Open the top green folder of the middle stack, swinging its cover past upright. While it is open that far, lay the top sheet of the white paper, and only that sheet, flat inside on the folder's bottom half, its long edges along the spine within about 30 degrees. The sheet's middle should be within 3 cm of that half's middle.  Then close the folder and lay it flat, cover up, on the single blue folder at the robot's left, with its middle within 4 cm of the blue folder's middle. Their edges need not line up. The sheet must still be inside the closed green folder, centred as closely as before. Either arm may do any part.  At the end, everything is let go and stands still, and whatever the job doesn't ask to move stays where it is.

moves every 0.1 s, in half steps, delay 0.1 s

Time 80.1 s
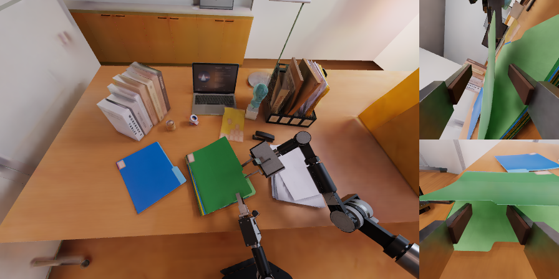C557 R547662309421552467461500592045e640651262 L543663286476496597540591513047e507690153 E500532

L498498506
L496498505
L497500503
L499500504
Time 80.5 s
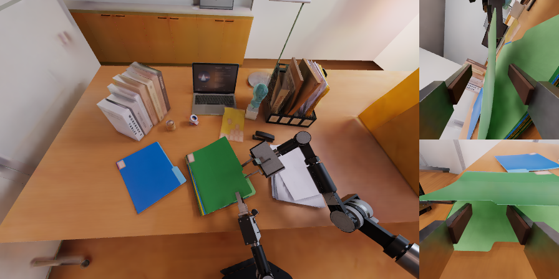C557 R547662309421552467461500592045e640651262 L543663287476496597540591513047e507690154 E500532

L498500506
L499498504
L499498502500500500460
L500500500500500500460
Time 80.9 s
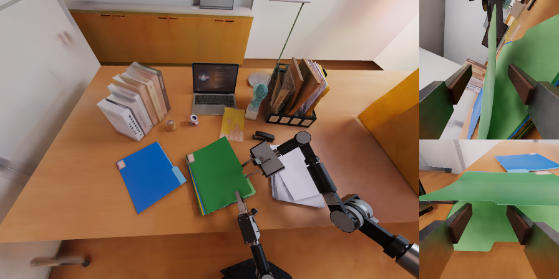C557 R547662309421552467461500592045e640651262 L542663288476496597540591513026e507690155 E500532

L500500500500500500474
L500498500500500500489
hold
Le491502503
